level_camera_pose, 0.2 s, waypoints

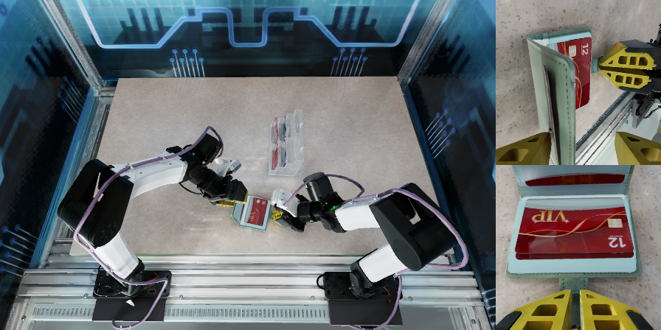R 78 917 369, -73 66 19, 23 -2 97, 4. L -35 854 384, 67 72 -19, 70 -69 -17, 44. Camera 933, -1 86 51, 100 1 0
R520729342427566519523498597004 L491713346567572481570431483044

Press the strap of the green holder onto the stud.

R520731342429568518524500597005 L496713345567572481570431484044
